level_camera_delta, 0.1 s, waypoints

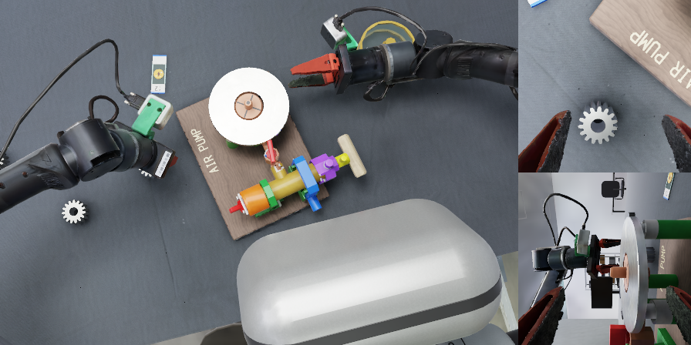R 68 914 321, -98 0 -18, 0 100 0, 67. L -178 953 206, 19 96 21, 88 -7 -47, 62. Camera 1037, 0 98 17, 100 0 0

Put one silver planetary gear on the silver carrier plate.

R500500500500500499501 L472518474501506509501
